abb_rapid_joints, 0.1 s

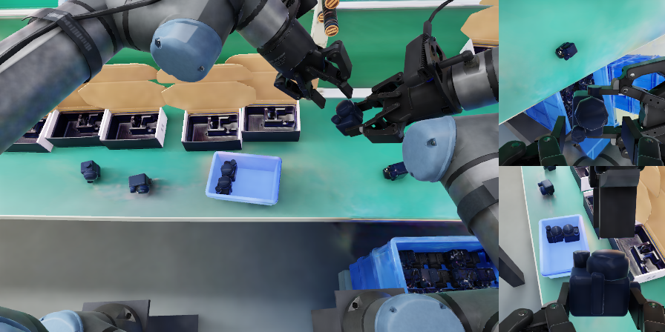R joints -88 -66 -129 -55 131 -63, 366 -252 299, 23 66 -71, 94 -33 -1, 51. L joints -113 -98 -92 -76 45 -7, 390 -209 342, -23 -67 -71, -23 -67 71, 52. Camera 39 -61 772, 45 3 -89, -4 -100 -6
T_ROB_R: MoveAbsJ [-88.1,-66.4,-129.5,-55.0,131.4,-62.6], vmax, fine, tool0;
T_ROB_R: g_MoveTo 51.3;
T_ROB_L: MoveAbsJ [-112.7,-98.4,-92.1,-75.5,45.3,-6.5], vmax, fine, tool0;
T_ROB_L: g_MoveTo 52.5;

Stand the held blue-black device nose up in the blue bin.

T_ROB_R: MoveAbsJ [-88.1,-66.4,-129.4,-55.0,131.4,-62.6], vmax, fine, tool0;
T_ROB_R: g_MoveTo 11.7;
T_ROB_L: MoveAbsJ [-113.4,-98.9,-92.9,-73.6,45.3,-7.4], vmax, fine, tool0;
T_ROB_L: g_MoveTo 52.0;
